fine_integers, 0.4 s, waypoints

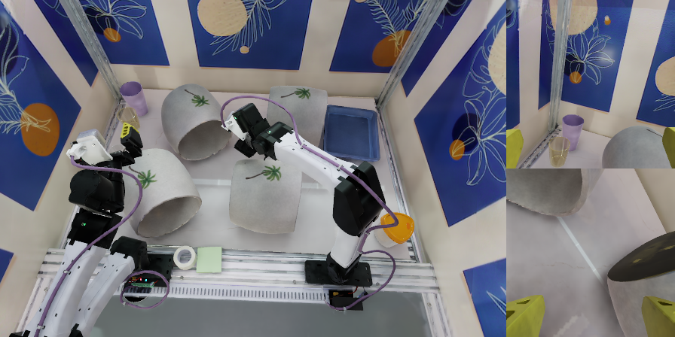R 381 -20 200, 65 19 -73, 69 -54 48, 64. L 246 330 373, 95 25 16, 23 -96 17, 93. Camera -180 -42 930, 51 1 -86, 3 -100 1
38055,-1977,20024,23817,14023,10486,6380,24648,33005,37270,-19470,-4270,-23385,9300

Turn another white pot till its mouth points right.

40295,5456,21452,21217,9002,11887,6429,24641,33006,37297,-19462,-4271,-23394,9300
